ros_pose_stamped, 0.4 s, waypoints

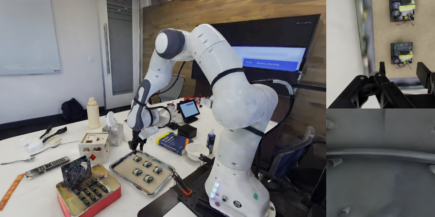R 549 -17 64, 0 0 -100, -11 99 0, 51. Camera -131 487 664, 65 -68 -35, -70 -71 6
pose: {position: {x: 0.5490, y: -0.0169, z: 0.0637}, orientation: {x: 0.055, y: -0.998, z: -0.002, w: 0.001}}
gripper: {position: 0.0507}

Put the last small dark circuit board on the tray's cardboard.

pose: {position: {x: 0.5412, y: -0.1594, z: 0.1018}, orientation: {x: -0.228, y: -0.974, z: -0.003, w: 0.000}}
gripper: {position: 0.0569}
